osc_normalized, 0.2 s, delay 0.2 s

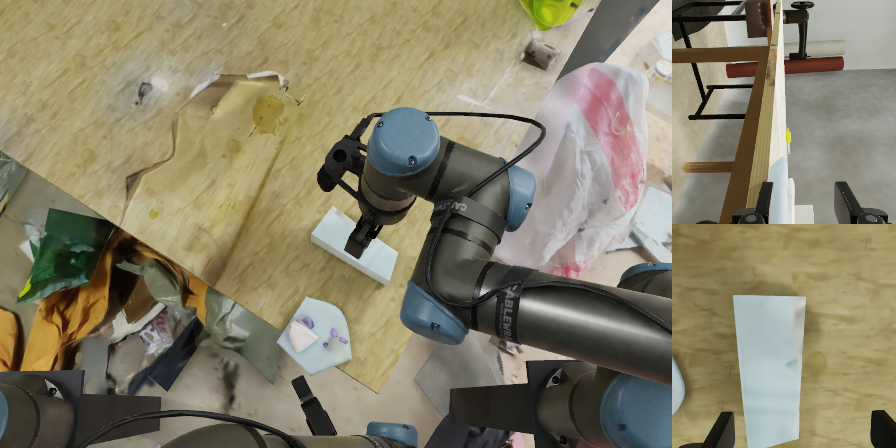R 291 -102 121, 0 0 -100, 82 -57 0, 88. L 49 17 31, 89 45 0, 0 -1 100, 43. Camera 24 15 1018, 28 -6 -96, -2 -100 6

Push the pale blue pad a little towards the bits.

[0.044, -0.050, 0.080, 0.000, 0.000, 0.000, -1.00, 0.098, -0.030, 0.001, 0.000, 0.000, 0.000, 0.03]
